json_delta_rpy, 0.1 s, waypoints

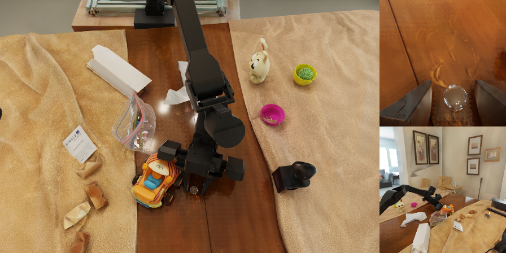R 635 136 14, 71 -19 -68, -27 -96 -2, 31. Camera 769 127 586, -45 0 -89, -1 100 0

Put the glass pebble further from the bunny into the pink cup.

{"arm": {"position": {"x": 0.0, "y": -0.2, "z": -1.1}, "rotation": {"roll": 0.1, "pitch": 0.1, "yaw": 0.1}, "grip": 0.13}}
